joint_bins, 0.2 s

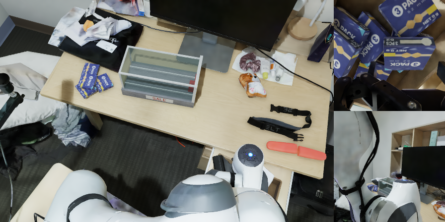R joints -82 47 30 -122 -79 160 75, 382 -381 15, 9 -14 -99, 87 50 1, 88. Camera 49 -212 1122, 39 17 -90, 40 -92 0

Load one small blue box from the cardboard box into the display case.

129 130 127 129 126 129 130 255
